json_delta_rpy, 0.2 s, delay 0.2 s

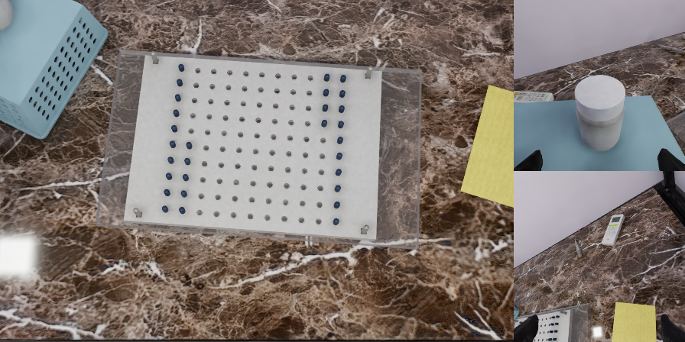R 274 -379 254, 87 17 -47, -12 -84 -53, 95. L 374 348 130, 83 -49 -27, -51 -86 1, 89. Camera 0 -4 875, 27 1 -96, 0 -100 -1

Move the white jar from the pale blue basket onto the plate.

{"left": {"position": {"x": 13.8, "y": 0.2, "z": 3.9}, "rotation": {"roll": 0.0, "pitch": -1.9, "yaw": 1.3}, "grip": 0.93}}
